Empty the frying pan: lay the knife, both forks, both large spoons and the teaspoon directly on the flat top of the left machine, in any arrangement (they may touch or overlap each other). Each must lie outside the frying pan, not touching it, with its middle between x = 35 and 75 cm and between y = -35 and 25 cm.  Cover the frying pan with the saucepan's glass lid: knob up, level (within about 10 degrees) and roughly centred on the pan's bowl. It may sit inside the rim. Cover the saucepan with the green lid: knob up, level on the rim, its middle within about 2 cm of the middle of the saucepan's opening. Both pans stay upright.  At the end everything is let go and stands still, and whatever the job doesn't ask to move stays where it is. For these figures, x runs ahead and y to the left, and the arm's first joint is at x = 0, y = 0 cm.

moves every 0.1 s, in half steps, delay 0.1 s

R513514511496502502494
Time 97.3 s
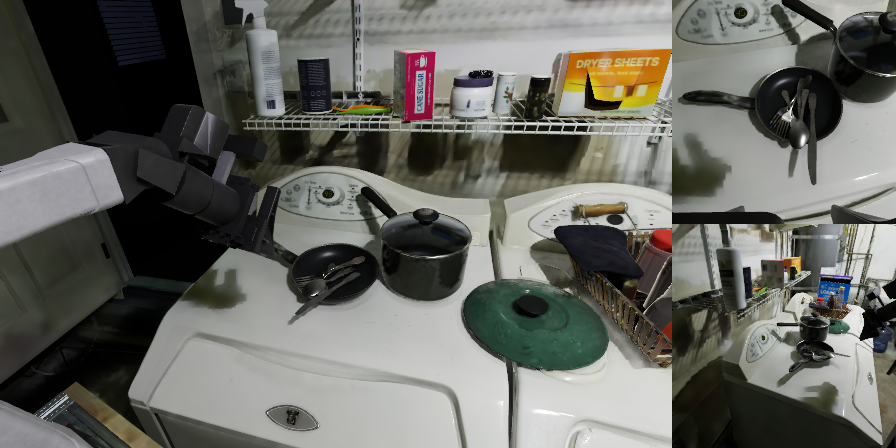C530 R460580375534569563588500453075

R526526521493502505494
R546552541485506511488
R561582550476508516491
R573598558472508517485
R579600558472510519492
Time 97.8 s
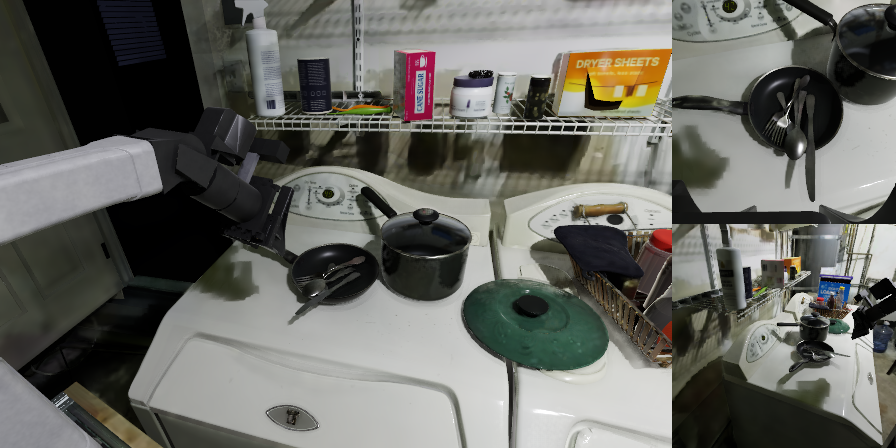C530 R467585383533574558587500451053

R580596560474510517483
R579596558474510519493
R573598552474510519484
R571598549474510519494
R558586538478510516489
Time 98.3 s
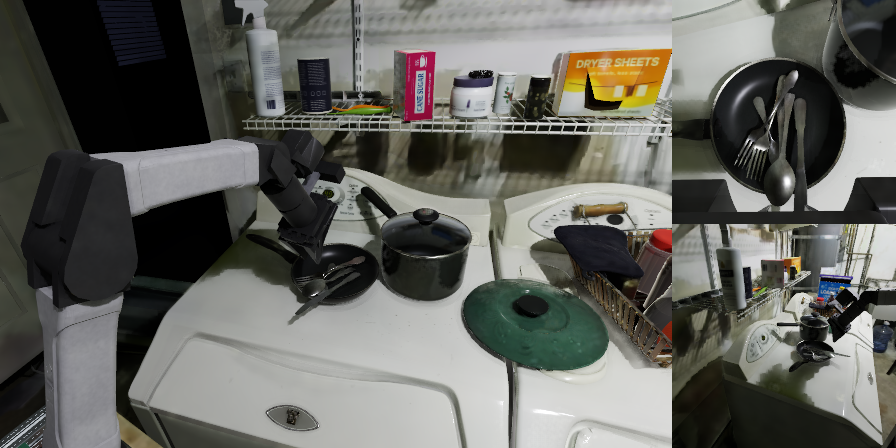C530 R483602397528586543584500446024

R549574531483508512500
R529552511487506509500
R518538500491504507500
R507532489491504507500
R507532489491504505500
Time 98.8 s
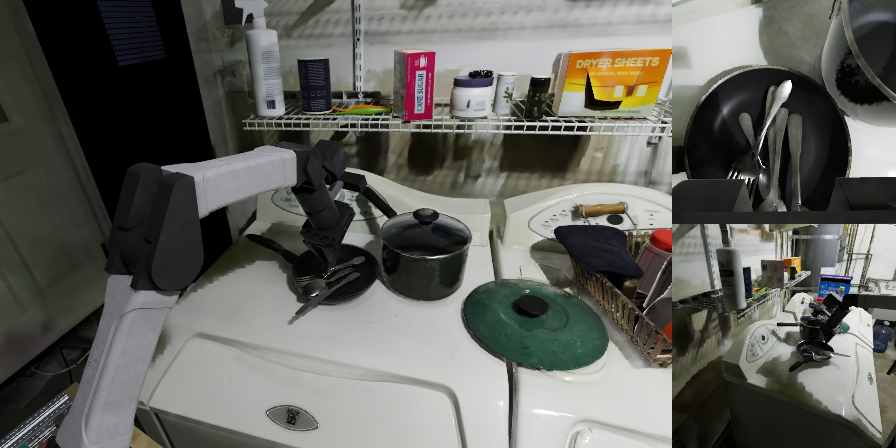C530 R490608404525589538583501444018

R505536486489504507500
R503538486489504507500
R503534488491502505500
R503522492496502504500
R501510494
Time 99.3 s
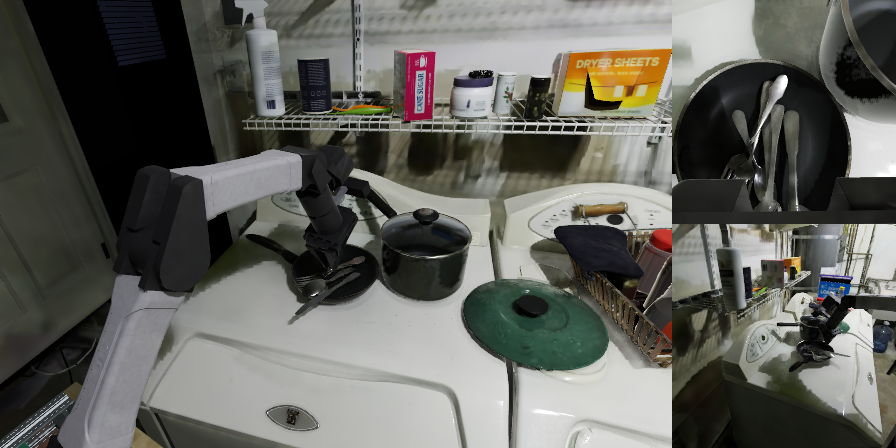C530 R491612403523591535582501443018

R498508496
R496508496
R496508496
R496508496
R496506496
R498504498
hold
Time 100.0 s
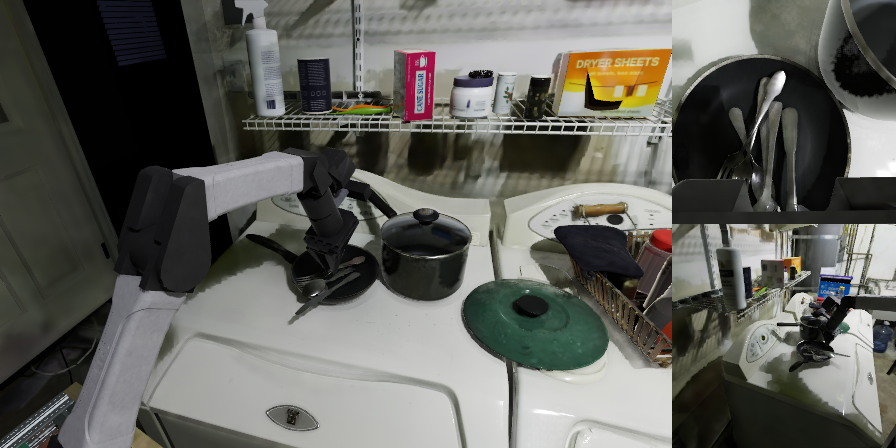C530 R491613402523591534582501442018

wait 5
R509514509502500498500
R518530518504500496500
R522554518
R519578512
R508584501491500505500
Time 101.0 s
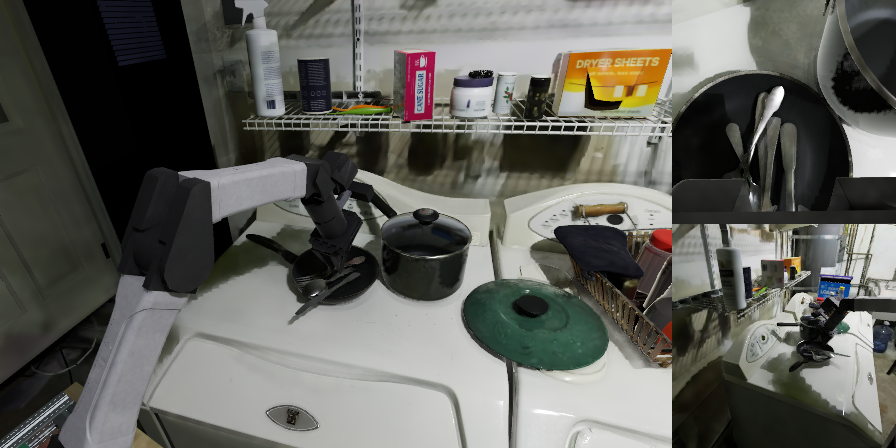C530 R494616406526589538581501442018

R499574494489498507500
R496544496491498505500
R500518500
R502504502
hold
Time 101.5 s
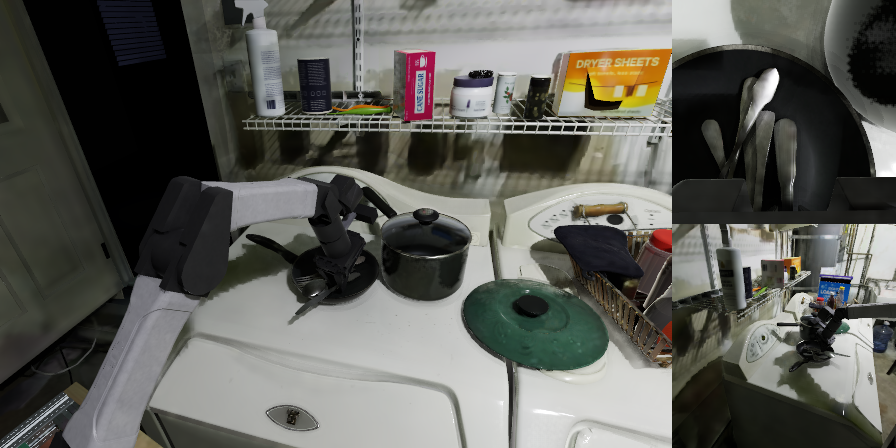C530 R494627405523592533581501442018

hold
hold
hold
R502498504
R504494504
R504492504
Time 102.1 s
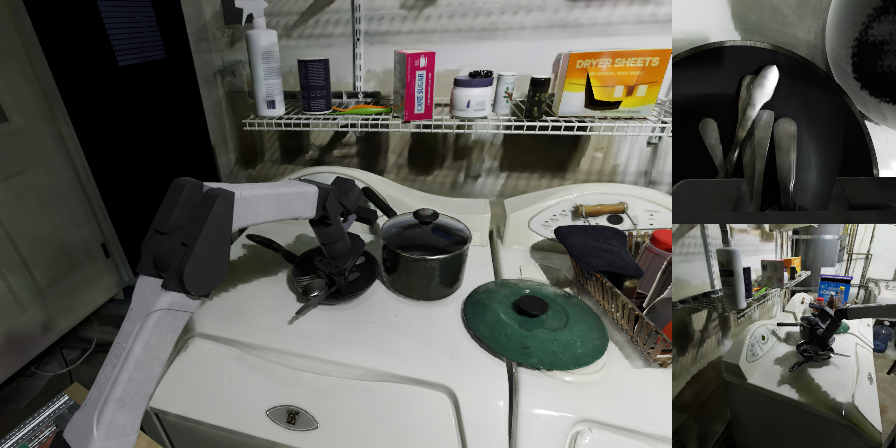C530 R494628405522592532581501442018

R504494504
R502496502
hold
hold
hold
R500500500500500500482
